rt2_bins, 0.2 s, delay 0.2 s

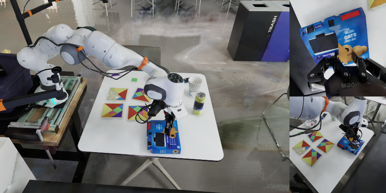R 720 -239 55, 0 0 -100, 25 97 0, 53. Camera 650 -979 920, -6 76 -65, 100 8 0

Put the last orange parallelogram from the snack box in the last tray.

0 128 128 128 128 128 128 103
